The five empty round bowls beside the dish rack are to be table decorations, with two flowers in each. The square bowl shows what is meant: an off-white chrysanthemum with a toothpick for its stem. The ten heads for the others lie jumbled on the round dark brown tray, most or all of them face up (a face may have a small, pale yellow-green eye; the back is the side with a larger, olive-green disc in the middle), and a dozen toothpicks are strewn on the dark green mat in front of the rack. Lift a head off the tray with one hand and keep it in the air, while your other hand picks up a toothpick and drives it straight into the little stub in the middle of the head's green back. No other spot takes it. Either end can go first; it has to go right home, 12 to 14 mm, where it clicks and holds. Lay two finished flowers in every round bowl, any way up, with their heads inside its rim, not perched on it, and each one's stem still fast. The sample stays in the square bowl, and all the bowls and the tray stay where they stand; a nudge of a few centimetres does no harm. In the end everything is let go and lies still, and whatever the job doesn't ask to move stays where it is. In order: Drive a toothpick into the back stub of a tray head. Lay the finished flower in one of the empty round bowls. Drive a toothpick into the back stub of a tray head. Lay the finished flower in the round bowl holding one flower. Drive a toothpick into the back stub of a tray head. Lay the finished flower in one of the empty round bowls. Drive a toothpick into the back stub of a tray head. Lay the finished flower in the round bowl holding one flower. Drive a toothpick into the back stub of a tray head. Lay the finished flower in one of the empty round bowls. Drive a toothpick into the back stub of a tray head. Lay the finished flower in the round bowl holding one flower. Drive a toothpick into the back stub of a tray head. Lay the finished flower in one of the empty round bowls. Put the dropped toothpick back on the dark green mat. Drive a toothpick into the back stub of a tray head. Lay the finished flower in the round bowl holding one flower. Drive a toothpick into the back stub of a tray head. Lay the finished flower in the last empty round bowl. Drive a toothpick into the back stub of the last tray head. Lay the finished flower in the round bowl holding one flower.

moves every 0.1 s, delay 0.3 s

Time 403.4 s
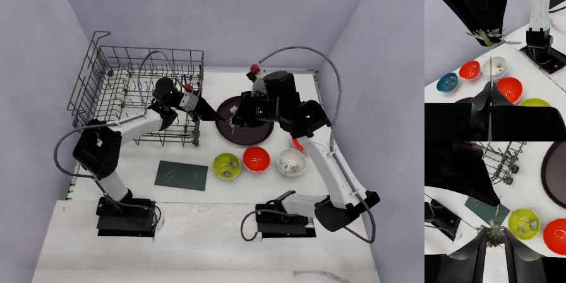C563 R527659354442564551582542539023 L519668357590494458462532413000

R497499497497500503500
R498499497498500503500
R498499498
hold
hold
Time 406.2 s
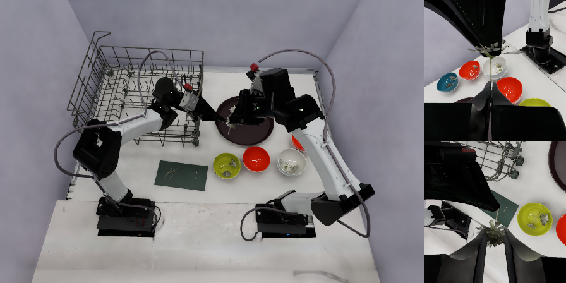C563 R525663356443568546582550529023 L519668357591494458462532413000

R501504503
R500504503
R500504503
R500503503
R500503503
R501503502
R501503501
R501503501
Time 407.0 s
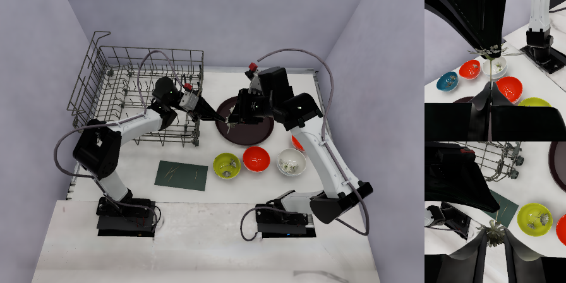C563 R524663356443568546582549529023 L519668358591494458462531413000

R501503501
R502503501
R502503501
R501504502
R500506504499501498500
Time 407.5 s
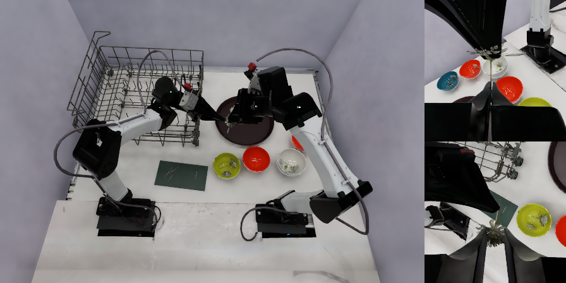C563 R524663357443568546582549529023 L518668358591494459462531413000

R500505504
R500505503
R501504503
R502501500
R502501500
R502501500
R502501500
R502501500
R503500499 L500499500501501500514
R503499498500501500500 L500499500501501500513
R514496495499505499500 L498498496494495502511
R521490490498507500500 L497498492487490504500
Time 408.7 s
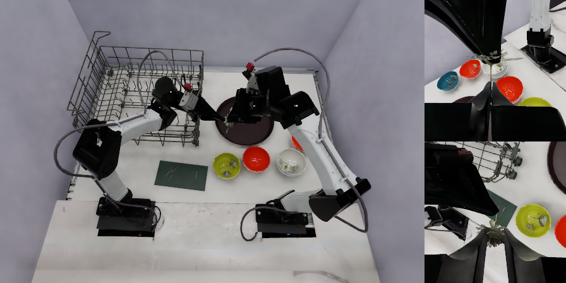C563 R524664357444569545583548529023 L518668358591494459462531413001

R530495492498512499500 L502500482480484506500
R535498495499517499500 L507504475476481508500
R537503498500520499500 L509514476473478510500
R537512500498523498500 L507525482471476513500
R537518503497524498500 L499537490471473516500
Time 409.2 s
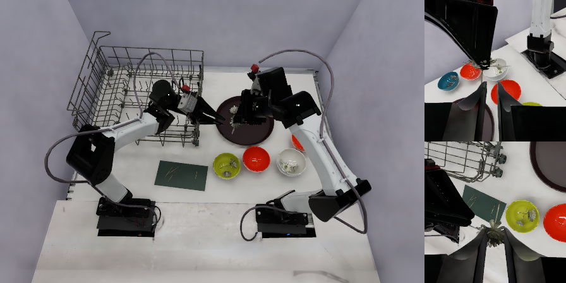C563 R530667358454574549589542520023 L518665353593492464468528410013

R536519506497525497500 L494544494472473518500
R536518508498526498500 L486550494474472519500
R536515509500526498500 L482554494476472520500
R535514509501525498500 L476559495479473521500
R533512510502524498500 L474560496481474521500
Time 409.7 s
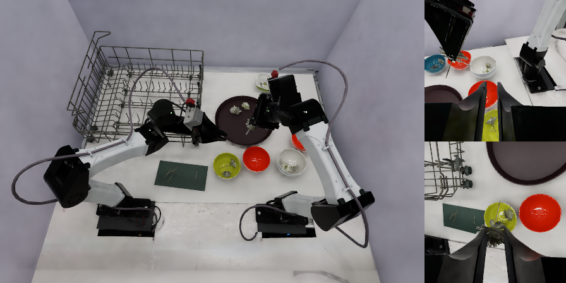C563 R545674360476579556594533494023 L520668341599495487487504401013

R523506509503519500500 L476554500485479519500
R521506509503518501500 L474554500487480519500
R521506509503518501500 L472555500488481519500
R522508509503518500500 L470554498489482518500
R523510509503519500500 L468555496490482519500
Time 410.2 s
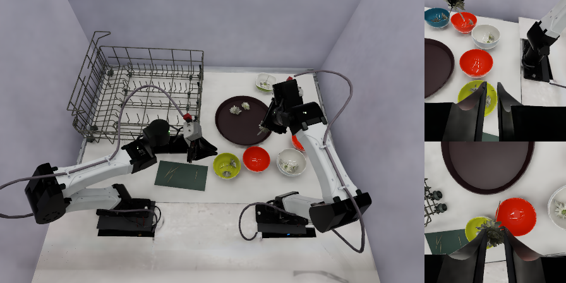C563 R559682363500582557592523467023 L513681336599512511512488402013

R524512510503520499500 L466555497491481519500
R522512510502519499500 L468553497492482518500
R526514512502521498500 L470554499489480519500
R530517513502523498500 L473553501487478520500
R535520513502525497500 L479550502484476520500
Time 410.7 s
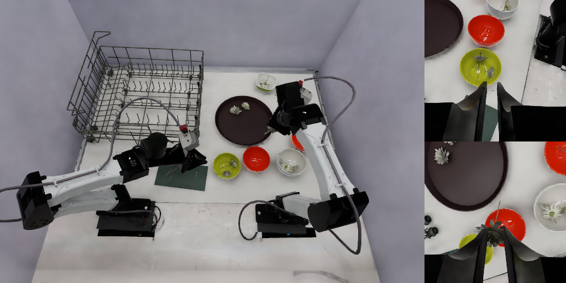C563 R568687365516582555584517449023 L504694333592529526531485406013

R537521513502527496500 L482549503482474519500
R536520514502527495500 L486546504482473519500
R536520514502527495500 L488538506482472517500
R537520514502528495500 L491529506484472514500
R539521512503528494500 L491526506485471513500
